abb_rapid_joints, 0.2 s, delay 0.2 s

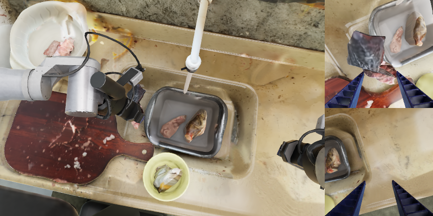R joints -60 -119 57 -101 -110 69 -71, 316 -504 280, 24 -7 -97, -25 -97 1, 57. L joints -89 38 -71 -95 83 71 32, 376 -57 168, 13 -30 -94, -39 -89 23, 67. Camera 198 -178 962, 26 4 -97, 20 -98 1
T_ROB_R: MoveAbsJ [-59.9,-118.8,57.4,-101.3,-110.1,69.3,-70.9], vmax, fine, tool0;
T_ROB_R: g_MoveTo 56.9;
T_ROB_L: MoveAbsJ [-89.4,37.6,-70.7,-95.1,82.9,70.6,32.4], vmax, fine, tool0;
T_ROB_L: g_MoveTo 67.5;

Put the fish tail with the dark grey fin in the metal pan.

T_ROB_R: g_MoveTo 57.1;
T_ROB_L: MoveAbsJ [-84.8,22.4,-75.5,-89.7,60.8,59.4,33.6], vmax, fine, tool0;
T_ROB_L: g_MoveTo 27.8;
